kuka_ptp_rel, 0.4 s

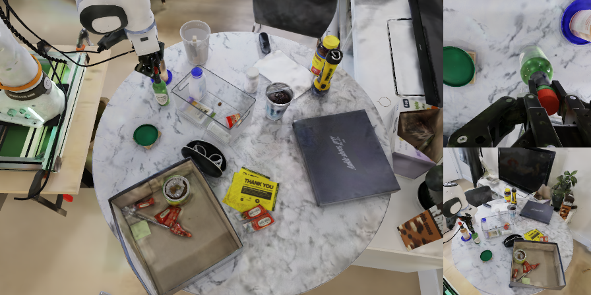R joints 34 -6 -23 -161 -10 157 45, 368 84 167, 1 -1 -100, 43 90 0, 22. Camera 602 -595 974, -1 45 -89, 100 2 0

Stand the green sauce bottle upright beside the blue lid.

PTP_REL {A1 -0.02, A2 -0.10, A3 0.03, A4 -0.03, A5 -0.14, A6 -0.07, A7 0.15}
GRIP(0.0)
